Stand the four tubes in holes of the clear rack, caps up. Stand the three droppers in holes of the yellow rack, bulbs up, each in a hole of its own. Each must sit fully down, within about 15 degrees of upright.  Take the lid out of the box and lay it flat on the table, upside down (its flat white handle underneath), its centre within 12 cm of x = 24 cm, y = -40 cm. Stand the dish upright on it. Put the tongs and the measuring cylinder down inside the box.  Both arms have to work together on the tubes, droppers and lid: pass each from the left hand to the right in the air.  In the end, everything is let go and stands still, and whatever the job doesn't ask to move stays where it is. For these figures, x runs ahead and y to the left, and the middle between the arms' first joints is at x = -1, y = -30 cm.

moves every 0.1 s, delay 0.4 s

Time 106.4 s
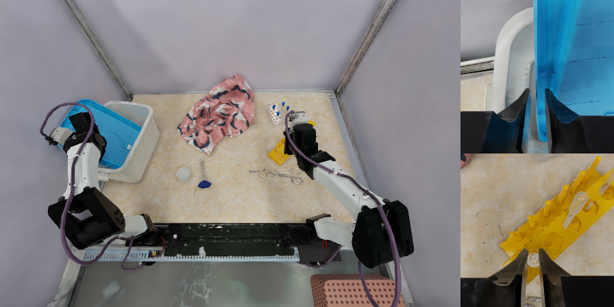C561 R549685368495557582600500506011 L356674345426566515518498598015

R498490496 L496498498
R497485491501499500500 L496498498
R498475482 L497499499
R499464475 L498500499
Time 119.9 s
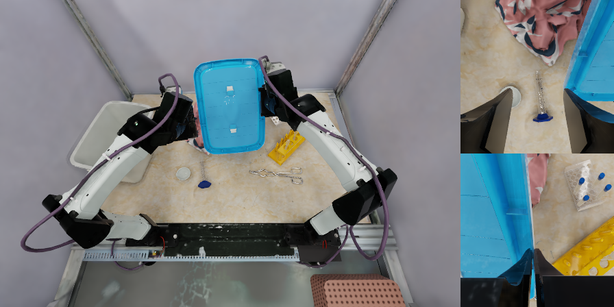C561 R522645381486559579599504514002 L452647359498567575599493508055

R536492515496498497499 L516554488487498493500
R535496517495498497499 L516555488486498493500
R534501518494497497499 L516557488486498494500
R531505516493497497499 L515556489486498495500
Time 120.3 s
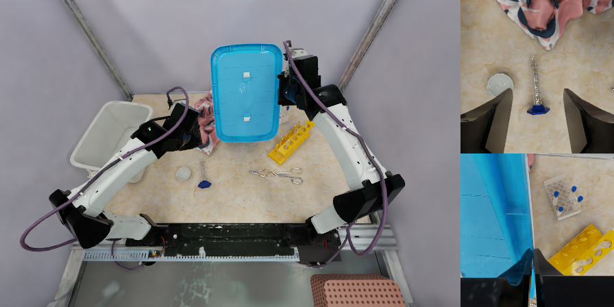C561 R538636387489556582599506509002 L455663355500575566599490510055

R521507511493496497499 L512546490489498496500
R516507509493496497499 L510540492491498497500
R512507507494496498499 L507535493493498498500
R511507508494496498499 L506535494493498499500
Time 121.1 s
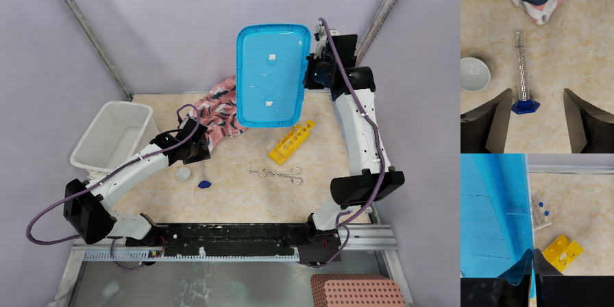C561 R557628395493555583600505505002 L461683351507584554597483514055

R502511504494497499499 L499524494495499501500
R504511504494497499499 L499526493494499502500
R505510505494497499499 L498528493494499502500
R504511504494497498499 L498526493494499502500
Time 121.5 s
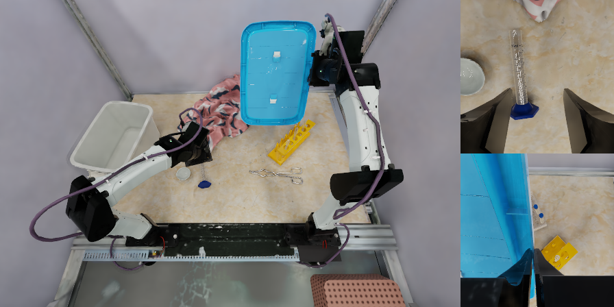C561 R560627396494555583600505504002 L462687351508584553597482514055

R501513503494497498499 L498523493494499502500
R499514502494497498499 L498520493494498502500
R499514502494497499499 L498519493495498502500
R499514502495497499499 L497518493495498502500
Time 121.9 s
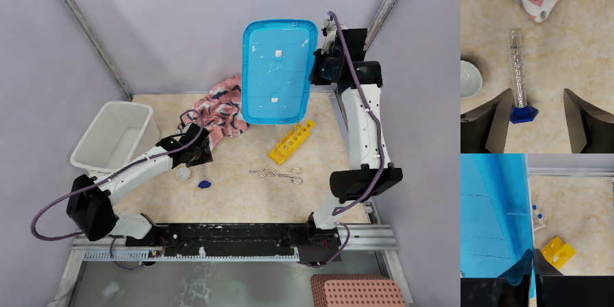C561 R562626397493555583600506504002 L462689351509584553597481514055

R499514502495497499499 L497518492495499502500
R500512502495497499499 L497516493495499502500
R500510501496498499499 L498511495496499502500
R500505500 L500504497
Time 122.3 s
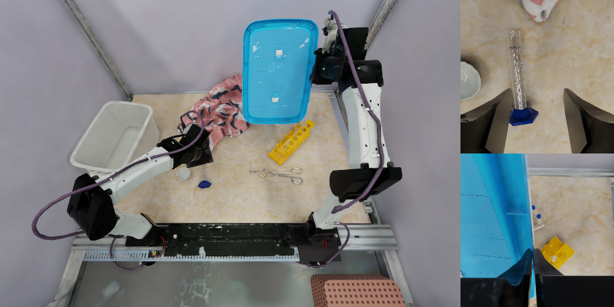C561 R562626397493555583600505504002 L463691351509584553597481515055

L500501498
R500496499 L499499498
R500496499 L499499499
R500496499 L498499499
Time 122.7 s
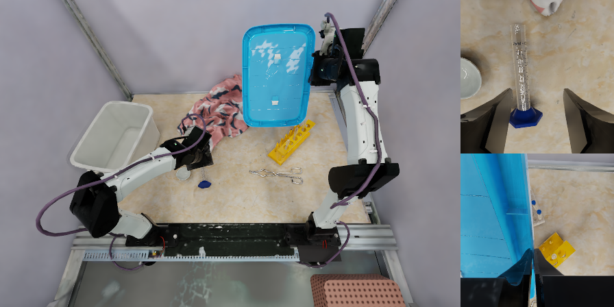C561 R562630398492559580600505507002 L462695350506587550597484516055

R500496499 L499499499
R500496499
R500496499
R500496499
R500496499 L500498501
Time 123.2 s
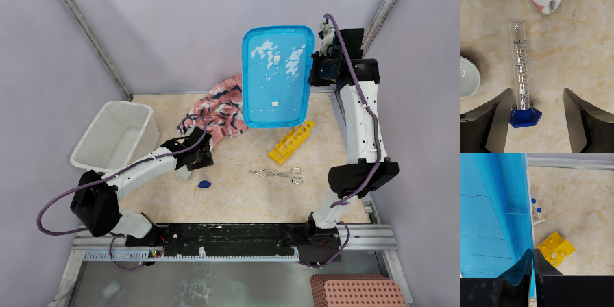C561 R562631398492560580600504507002 L462695349506587549597484517055

R500496499 L500498501
R500496499 L500498502
R500496499 L500503501500501500500
R500496499 L499508499498501501500
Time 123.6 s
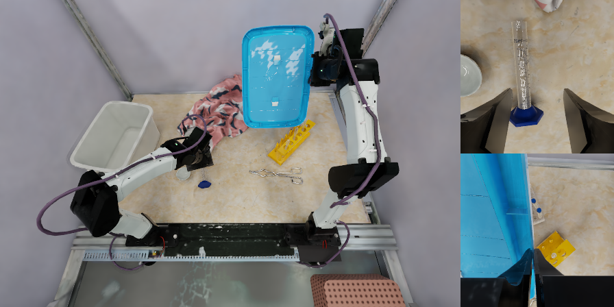C561 R562631398492560580600504507002 L462696349506587548597484517055

R500496499 L498521497495501505500
R500497499 L496534494491502508500
R500497499 L494543492488502510500
R500497499 L494544491488502510500
R500498500 L494534491491502508500
L495526492493502506500
L496518494495502504500
L496515495496502503500
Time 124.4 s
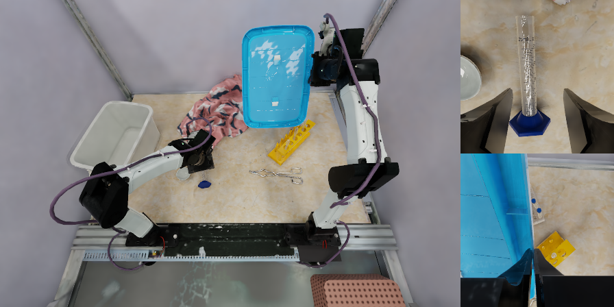C561 R562630398492560580600504507002 L461702348501591542598491518055

L497512495497502503500
L497510496498502502500
L497508497498502502460
L497508497498502502460
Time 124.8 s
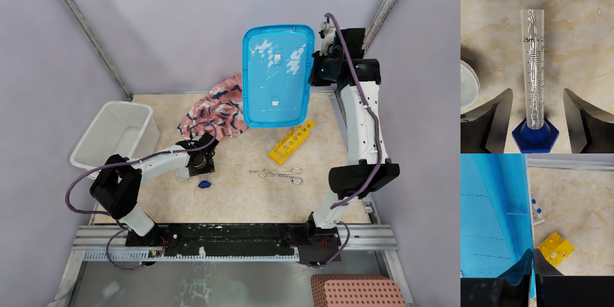C561 R562630397492559580600504507002 L460711346495594535598499518055

L497508497498502502460
L497507497498502502480
L497507497498502502481
L497507497498501501481
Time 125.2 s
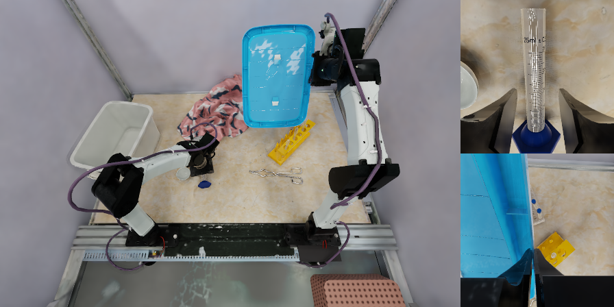C561 R562629397492559580600504507002 L460711346494594534598500518032

L497507496
L497507496
L497507496
L497507496
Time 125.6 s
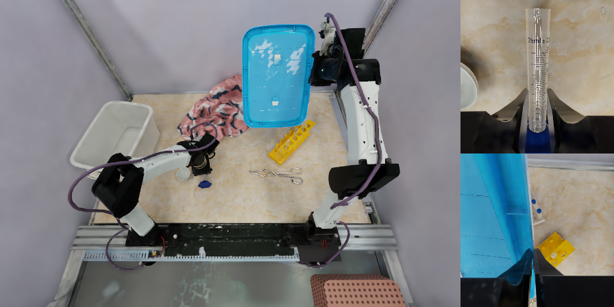C561 R562629397492559580600504507002 L460711346494594534599500517019

L497502496
L497497496
L494481498498500501490
L491465500499501501490
L487443503500503501490
L485423508502504500490
L489430511505503498490
L480427510505504498490
L471430505502505500490
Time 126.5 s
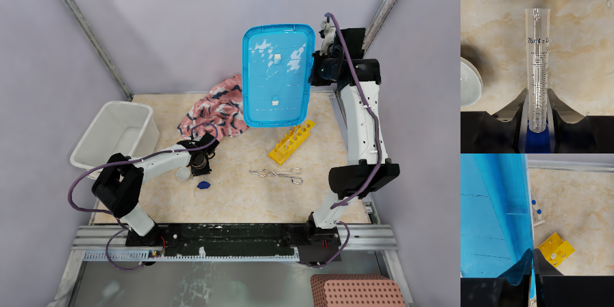C561 R562629398492559580600504507002 L458710344493595531599503514019

L462423507502506500490
L470435507503504499490
L469433504504506499490
L466433501503507500490
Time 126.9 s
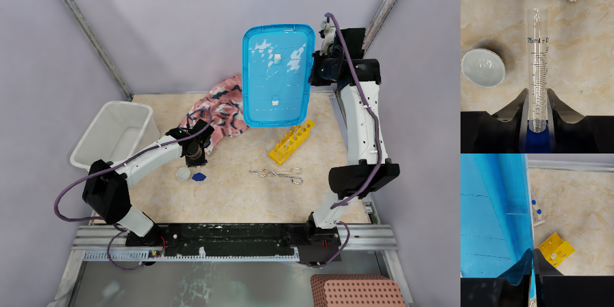C561 R562629398492559580600504507002 L456694348494594533599502510019

L461425504503508500490
L456428508504507499490
L454439504503508500490
L454462501500509501490
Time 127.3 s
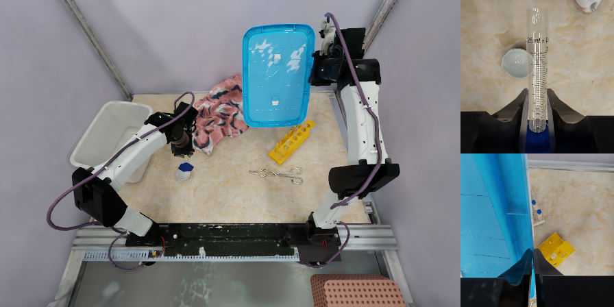C561 R562629398492559580600504507002 L447678352495594534600503506019

L455477502500509501490
L456487505500509500490
L457488509502509500490
L458487512504509499490
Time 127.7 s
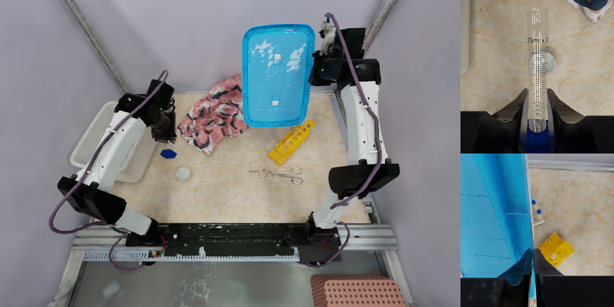C561 R562629398492559580600504507002 L436662357496592538600503503019

L460484515505509499490
L460483517506508499490
L460482518507508499490
L460483517507508499490
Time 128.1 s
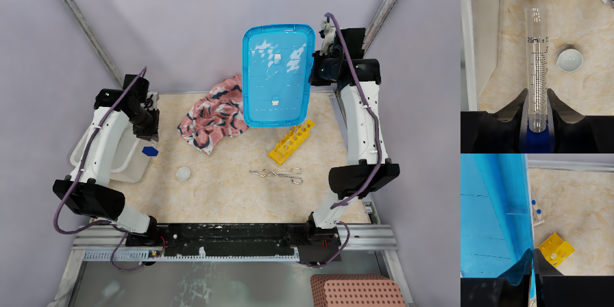C561 R562629398492559580600504507002 L419660359497594534600505497019

L460483517507508499490
L460482517508508499490
L462482516507508499490
L474483510507507499490
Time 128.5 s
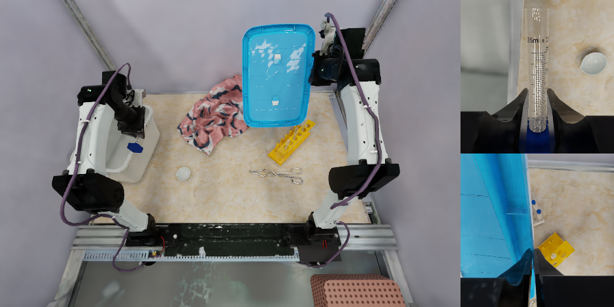C561 R562629398492559580600504507002 L405660363498594534600504492019

L479483509506507499490
L483483506506506499490
L482481508506505499490
L482483506506503499490
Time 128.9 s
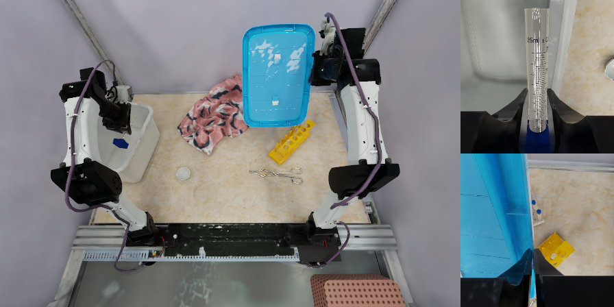C561 R562629398492559580600504507002 L392660368500593536599504488019

L489483503505502499490
L493483502505502499490
L494482502505502499490
L493482502506502499490
